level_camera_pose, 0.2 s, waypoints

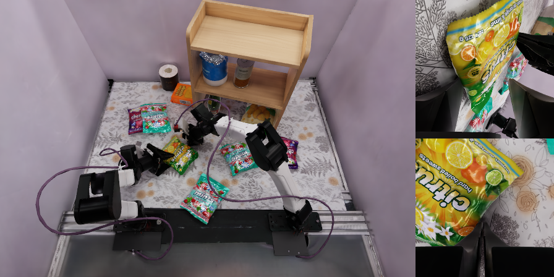R -103 931 525, -71 70 -3, -2 1 100, 0. L -186 917 437, 55 55 63, 35 -84 42, 59. Camera 951, -1 86 51, 100 2 0
R474733381429570497498501600000 L454729359555555563535416542059

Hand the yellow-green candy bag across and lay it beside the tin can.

R474735381430572499501501600000 L456730363553557563536418545060
